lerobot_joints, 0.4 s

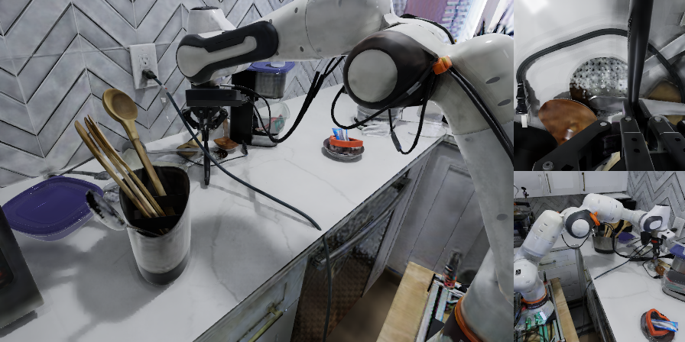R joints -4 38 -3 -70 0 116 32, 763 -93 72, 10 -6 -99, 62 78 2, 9. Camera 152 508 483, 48 -70 -53, -80 -60 6
{"j1.pos": -4.4, "j2.pos": 38.0, "j3.pos": -2.7, "j4.pos": -70.4, "j5.pos": -0.4, "j6.pos": 116.1, "j7.pos": 31.9, "grip.pos": 10}

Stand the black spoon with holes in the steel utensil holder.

{"j1.pos": -0.2, "j2.pos": 21.0, "j3.pos": -6.4, "j4.pos": -94.9, "j5.pos": -12.4, "j6.pos": 140.2, "j7.pos": 33.0, "grip.pos": 0}
